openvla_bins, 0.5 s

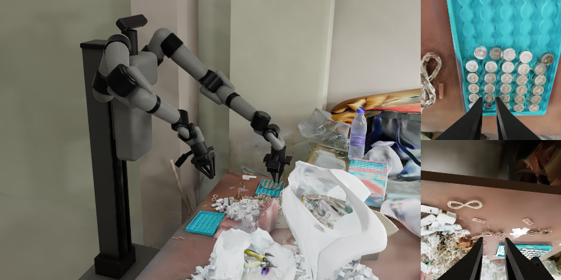R 5 129 1816, 41 89 21, 25 -33 91, 21. L 256 153 1888, 0 94 34, -95 -11 29, 13. Camera 819, 0 -94 -34

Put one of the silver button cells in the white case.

128 128 128 128 128 128 62 128 132 129 128 128 128 36
